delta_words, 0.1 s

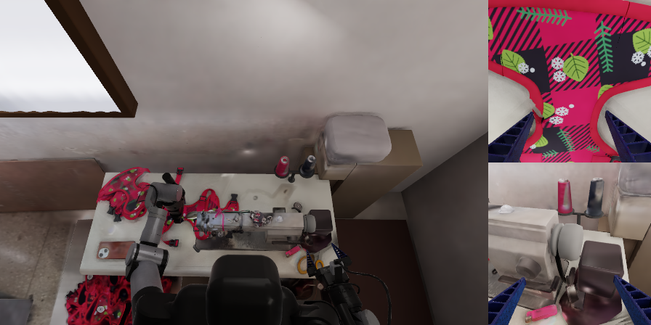R 285 1096 171, -24 30 92, 97 0 25, 103. L -322 1284 380, -1 100 0, 1 0 100, 88. Camera 1297, -1 89 45, 100 1 0

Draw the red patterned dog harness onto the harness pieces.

L right 1 tipaway 0 close 42
